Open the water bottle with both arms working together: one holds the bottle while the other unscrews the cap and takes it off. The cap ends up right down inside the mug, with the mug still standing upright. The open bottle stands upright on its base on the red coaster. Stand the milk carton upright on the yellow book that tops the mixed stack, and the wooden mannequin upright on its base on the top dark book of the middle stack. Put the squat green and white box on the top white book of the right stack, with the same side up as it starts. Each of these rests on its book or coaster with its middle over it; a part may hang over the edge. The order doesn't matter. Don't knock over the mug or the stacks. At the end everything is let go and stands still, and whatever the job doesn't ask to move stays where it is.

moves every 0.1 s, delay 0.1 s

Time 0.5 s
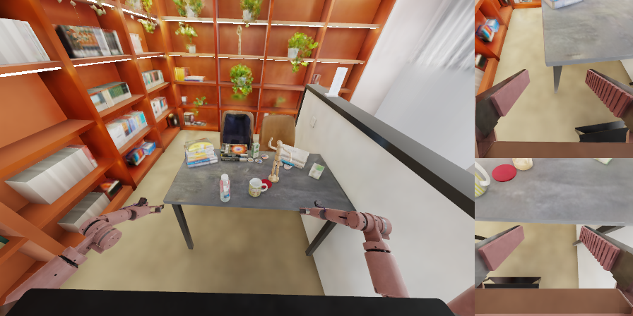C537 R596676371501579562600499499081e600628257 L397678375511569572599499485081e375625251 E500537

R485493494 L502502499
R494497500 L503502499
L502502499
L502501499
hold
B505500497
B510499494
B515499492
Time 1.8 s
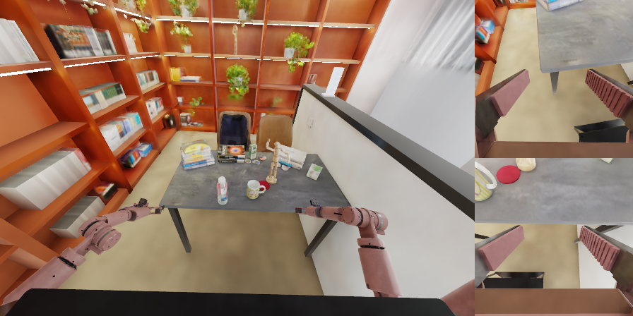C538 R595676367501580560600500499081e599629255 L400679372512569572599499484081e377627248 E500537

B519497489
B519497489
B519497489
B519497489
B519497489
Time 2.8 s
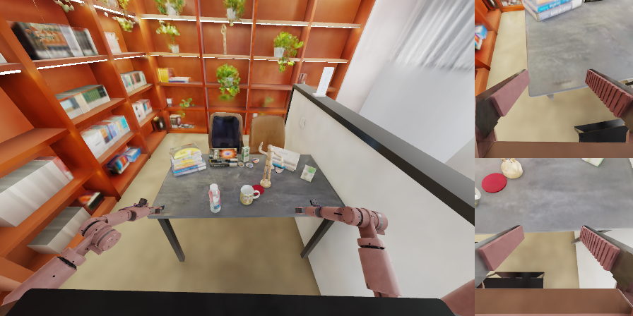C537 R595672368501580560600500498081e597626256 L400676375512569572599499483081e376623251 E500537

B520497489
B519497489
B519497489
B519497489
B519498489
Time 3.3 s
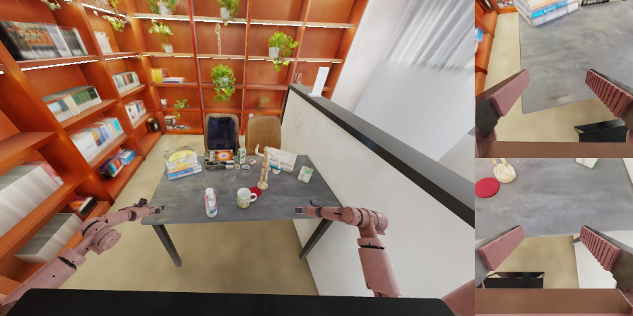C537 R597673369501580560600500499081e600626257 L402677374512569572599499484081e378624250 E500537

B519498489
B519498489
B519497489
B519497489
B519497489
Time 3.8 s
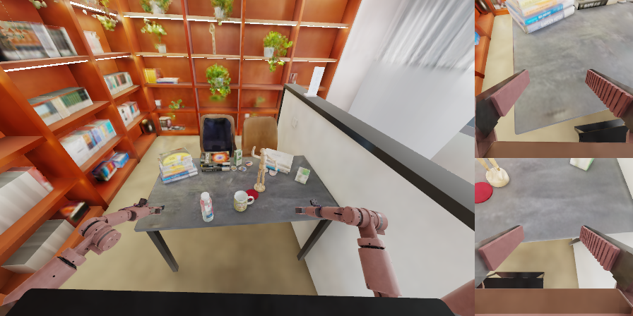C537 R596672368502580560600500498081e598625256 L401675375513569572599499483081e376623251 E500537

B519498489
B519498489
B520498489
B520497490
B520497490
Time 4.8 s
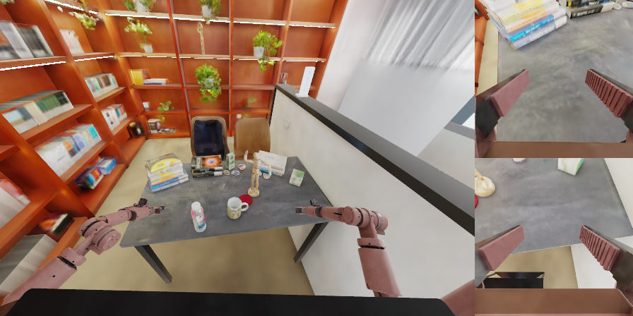C537 R593674370501580560600500498081e595627259 L397678377512569572599499484081e374625253 E500537

B520497489
B520497489
B519498489
B519498489
B519498489
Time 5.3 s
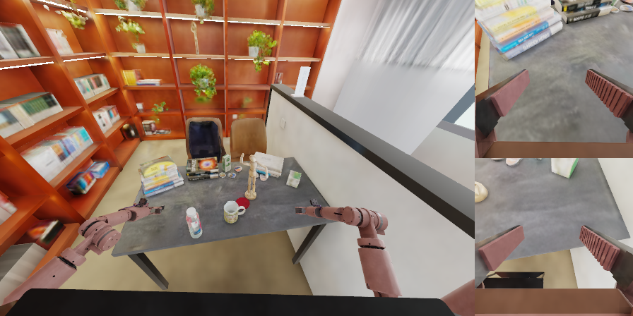C537 R598675369502580560600500498081e601629257 L403679376513569572599499483081e379626252 E500537

B519498489
B519497489
B519497489
B519497489
B520498489
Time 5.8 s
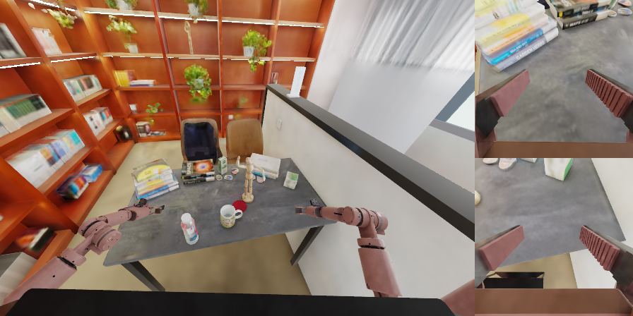C537 R593675373502580560600500498081e595629262 L398679381513569572599499483081e373626257 E500537

B520498490
B520498490
B520498489
B519497489
B519497489
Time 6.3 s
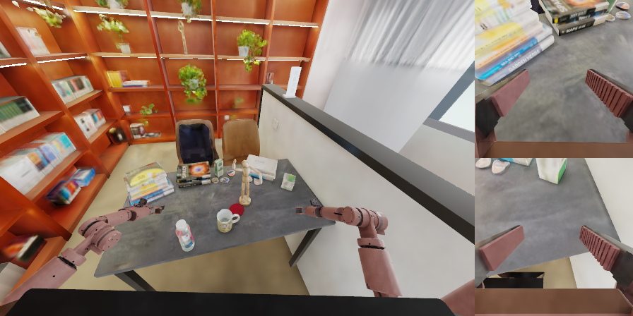C536 R593671373501580560600500499081e597624261 L398674377512569572599499485081e375622253 E500537

B519497489
B519498489
B519498489
B519498489
B520498489
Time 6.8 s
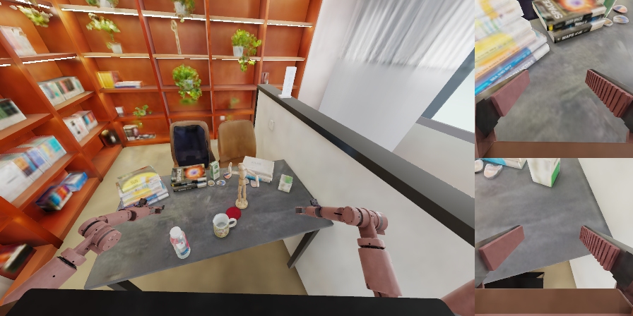C537 R594675369501580560600500499081e597628258 L399678375512569572599499484081e375626252 E500537

B520498489
B520498489
B519498489
B519498489
B519497489
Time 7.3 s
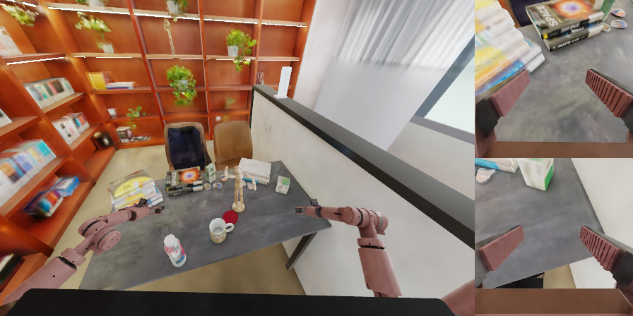C537 R593673369502580560600500498081e595626257 L398676377513569572599499483081e373624253 E500537

B514498492
B510498496
B505499498
hold
hold
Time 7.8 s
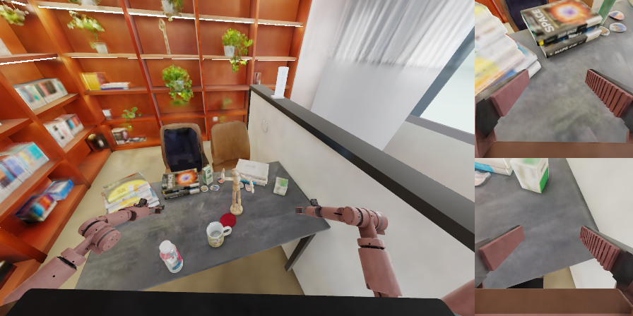C537 R592674368501580560600500499081e595628257 L396678374512569572599499484081e373625250 E500537

hold
L515495499502504500500
L530489499504507500500
L545482498506510498500
L556477498508513497500
L560476497510515497500
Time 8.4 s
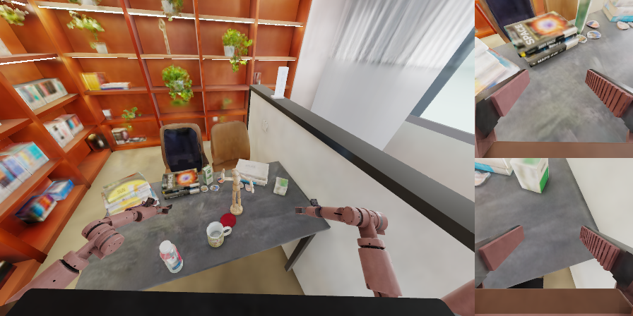C537 R592674368501580560600500499081e595628257 L415670373525562575595500469081e374625249 E500537

L560476496511516496500
L560476496511516494500
L560475496512516493500
L560477497512517492500
L561478498511518492500
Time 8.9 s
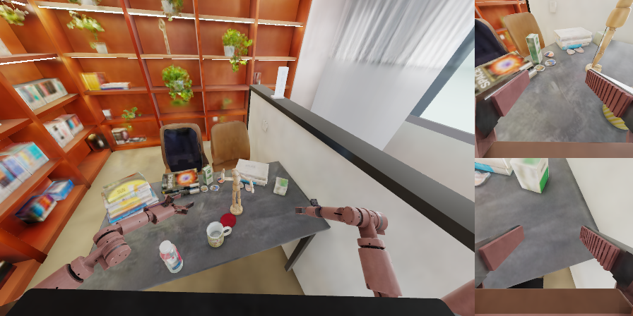C537 R592674368501580560600500499081e595628257 L449656371555539574580499440081e372625253 E500537

L559479499510518492500
L558480500508518492500
L549484502506515494500
L540487503505512495500
L529494506503507497500
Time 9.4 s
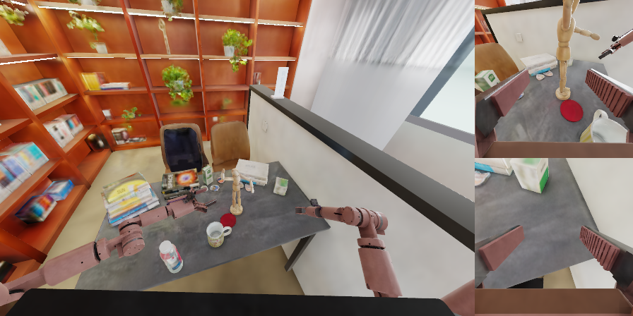C537 R592674368501580560600500499081e595628257 L478646371580519557558500419081e368622272 E500537

L520500509
L510500506
L502499502
hold
hold
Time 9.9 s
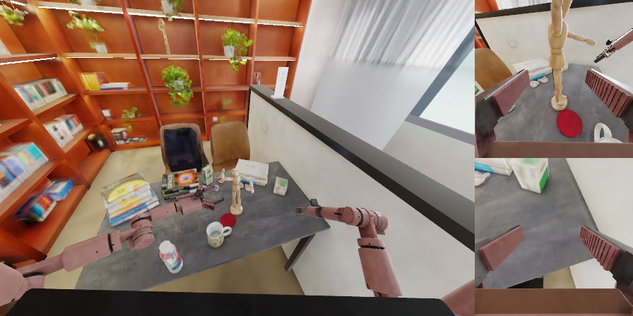C537 R592674368501580560600500499081e595628257 L483646373581518556557500418081e374621280 E500537

L511501507501500499494
L521502513501500499494
L529502519
L535504524
L535504524
L532502521
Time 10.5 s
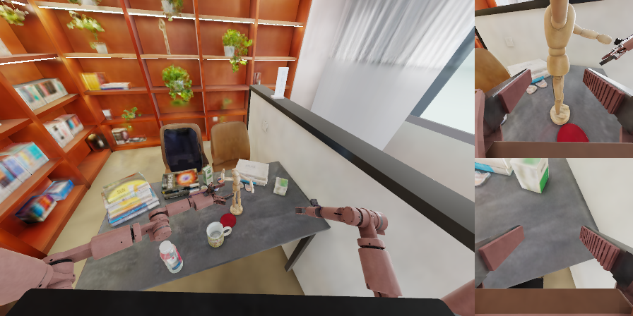C537 R592674368501580560600500499081e595628257 L498649383581518556557500418077e386620288 E500537

L524502516
L518501512
L509501507
L503499502
hold
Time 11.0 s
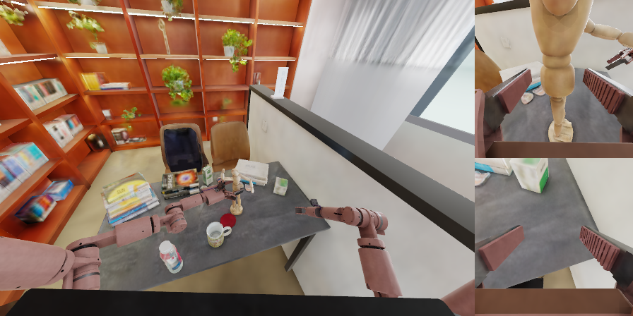C537 R592674368501580560600500499081e595628257 L506650388581517556557500418077e396618294 E500537

hold
hold
L500500500500500499460
L500500500500500499460
L500500500500500500460
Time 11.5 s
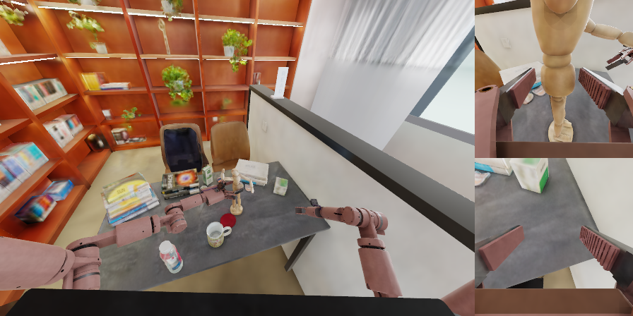C537 R592674368501580560600500499081e595628257 L506650388581517556557499418047e396618294 E500537

L500500500500500500460
L500500500500500500460
L500500500500500500460
L500500500500500500460
hold
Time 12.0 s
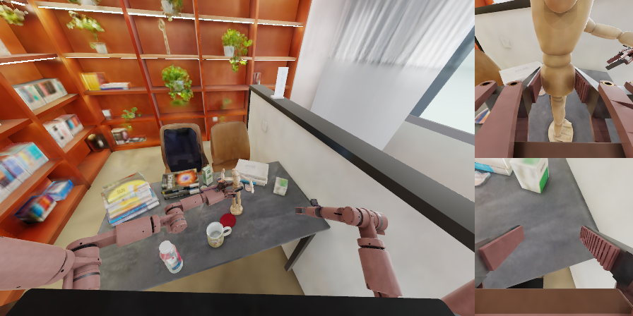C537 R592674368501580560600500499081e595628257 L506650388581517556557499418042e395618294 E500537

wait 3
L497490503
L495479507
L487479511501498500490
L480483513501496500490
L467482518500492500490
L456479523500489500490
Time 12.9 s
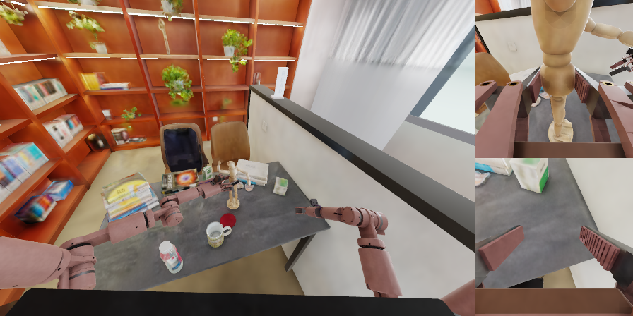C537 R592674368501580560600500499081e595628257 L497639395577517561562500422042e391618293 E500537

L450481525500488499490
L448485526500488499490
L446488525499488500490
L444491525499487500490
L444493525500487500490
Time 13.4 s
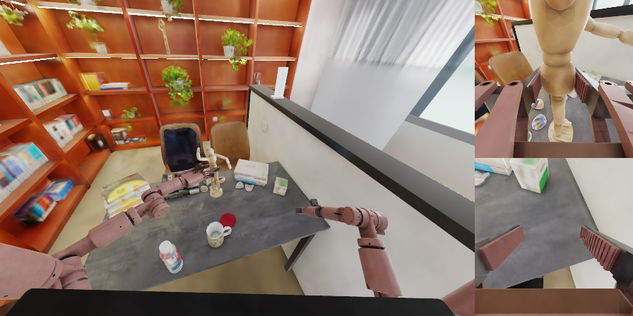C537 R592674368501580560600500499081e595628257 L468631409561518578579500439042e387621287 E500537

L444496525500488500490
L444496524500488500490
L444497524500487500490
L444496525500487500490
L444496525500488499490
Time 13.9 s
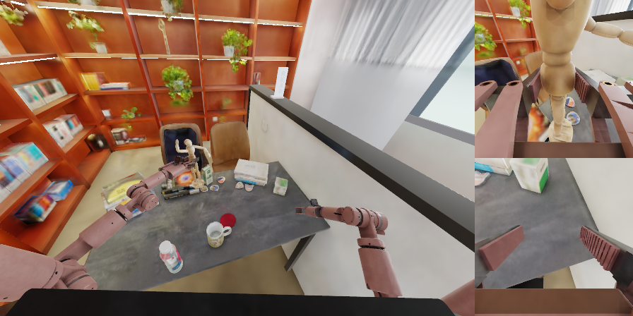C537 R592674368501580560600500499081e595628257 L437630423540518590591500459042e387621285 E500537

L445496524500488499490
L446497524500488500490
L453498522501489500490
L459501519500490500490
L474506513500494500490
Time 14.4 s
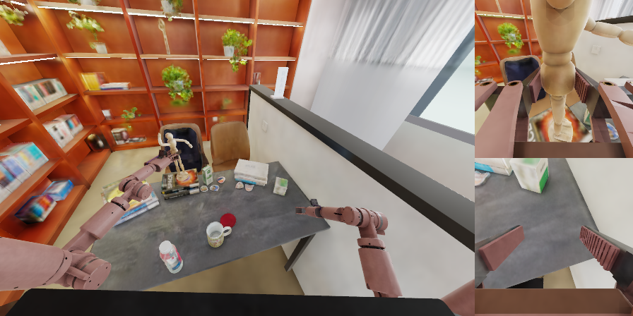C537 R592674368501580560600500499081e595628257 L410629436520518596598499480042e390619289 E500537

L486511507500497500490
L493518503
L498520501
L500512500
L500503500
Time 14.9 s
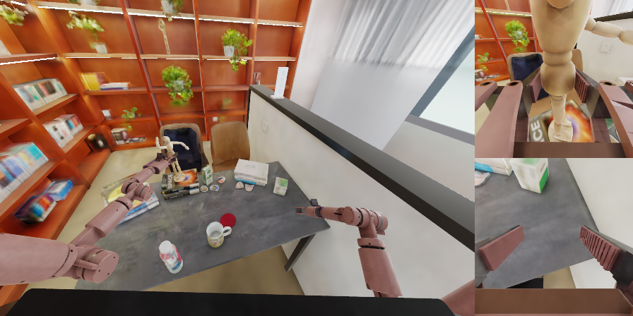C537 R592674368501580560600500499081e595628257 L406637438517518597598499483042e393618291 E500537

hold
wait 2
L500501500
hold
L500502500
L500503500
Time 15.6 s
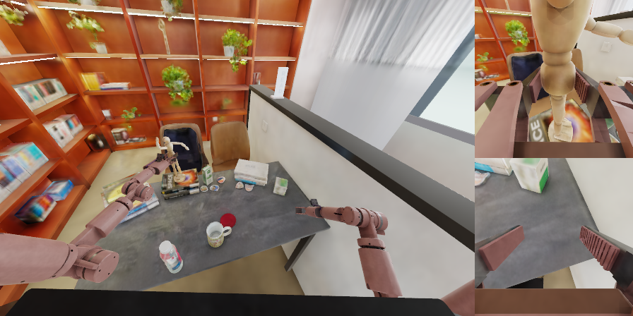C537 R592674368501580560600500499081e595628257 L406637438517518597598499483042e393618291 E500537

L500503500
L500503500
L500503500
L500503500
L500503500
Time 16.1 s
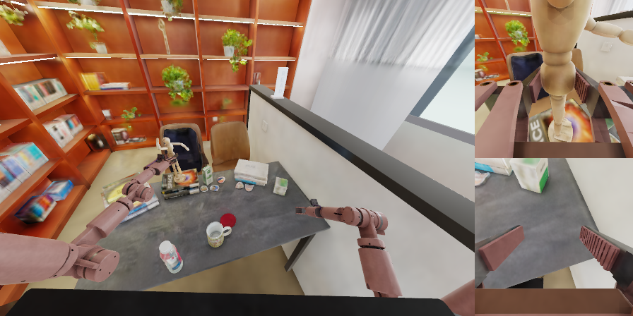C537 R592674368501580560600500499081e595628257 L406638438517517597598499482042e393618291 E500537

L500500500
L500500500
hold
hold
L500501500500500500540
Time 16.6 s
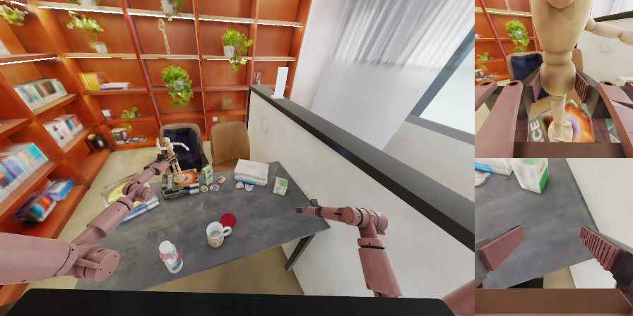C537 R592674368501580560600500499081e595628257 L406638438517517597598499483042e393618291 E500537

L500501500500500500540
L500501500500500500535
L500500500500500500517
hold
hold
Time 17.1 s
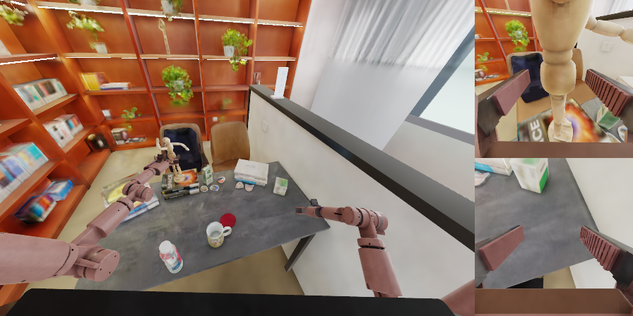C537 R592674368501580560600500499081e595628257 L406638438517518597598499482080e393618290 E500537

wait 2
L498498487
L496496474
L493496460
L491494450
L498494445
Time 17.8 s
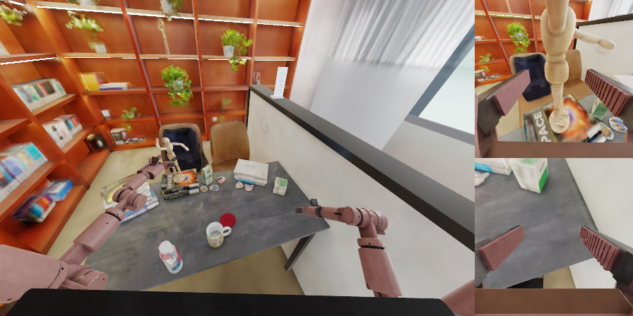C537 R592674368501580560600500499081e595628257 L403634422517517597598500483080e390624275 E500537

L506494444499501500500
L515499446497502500500
L521504448495502501500
L522507456497500500500
L521508463498499500500
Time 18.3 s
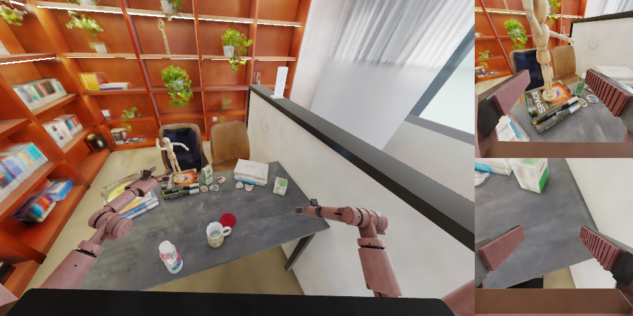C537 R592674368501580560600500499081e595628257 L411633394519521596598500481080e391627251 E500537

L516508472501499499500
L512503480505499498500
L505503489503499499500
L501503497
hold
